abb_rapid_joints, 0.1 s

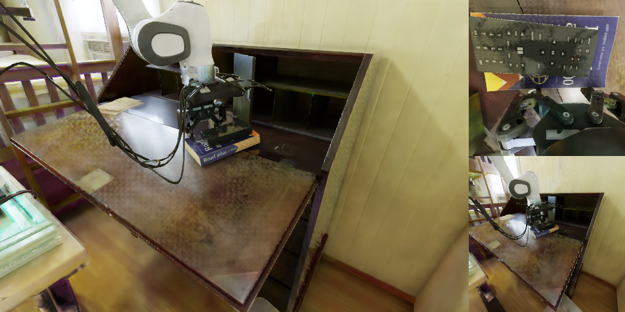R joints -32 23 3 -130 0 158 -94, 485 -263 -3, 7 -2 -100, -91 40 -7, 81. Camera 2 -688 289, 73 48 -48, 56 -83 2
MoveAbsJ [-31.5,22.5,2.8,-130.3,-0.2,157.5,-94.3], vmax, fine, tool0;
g_MoveTo 80.9;

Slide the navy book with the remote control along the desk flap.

MoveAbsJ [-38.5,19.6,6.2,-135.3,-0.2,161.7,-108.6], vmax, fine, tool0;
g_MoveTo 80.4;
